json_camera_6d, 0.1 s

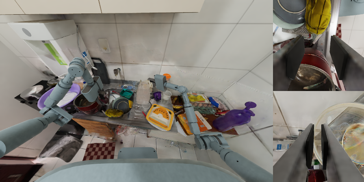R 129 -113 761, -64 -33 70, 32 71 62, 10. L -272 75 591, 2 68 73, -11 73 -68, 40. Base. Camera 680, -1 -69 -73
{"right": {"position": [0.129, -0.113, 0.761], "rotation": [0.703, -0.619, 0.349, 0.319, 0.714, 0.624], "gripper": 0.010}, "left": {"position": [-0.272, 0.075, 0.591], "rotation": [0.994, 0.069, -0.085, -0.108, 0.726, -0.679], "gripper": 0.040}, "base": [0.000, 0.000, 0.000]}

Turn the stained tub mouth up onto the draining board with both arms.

{"right": {"position": [0.128, -0.120, 0.752], "rotation": [0.702, -0.620, 0.350, 0.319, 0.713, 0.625], "gripper": 0.000}, "left": {"position": [-0.272, 0.075, 0.591], "rotation": [0.994, 0.069, -0.086, -0.109, 0.726, -0.679], "gripper": 0.040}, "base": [0.000, 0.000, 0.000]}
